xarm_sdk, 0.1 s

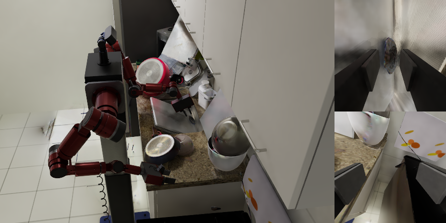R 285 -432 282, 92 1 -40, 14 -95 29, 77. L 548 378 94, 43 -2 -90, 90 -4 43, 30. Camera 109 -1553 1459, 12 82 -56, 99 -14 0
right.set_servo_cartesian([284.6, -432.5, 282.1, 144.1, -60.7, 40.5])
right.set_gripper_position(844)
left.set_servo_cartesian([548.3, 377.6, 94.3, 154.6, 0.0, 87.6])
left.set_gripper_position(322)

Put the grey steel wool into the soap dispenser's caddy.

left.set_servo_cartesian([549.3, 379.3, 90.3, 155.0, 0.0, 87.2])
left.set_gripper_position(304)
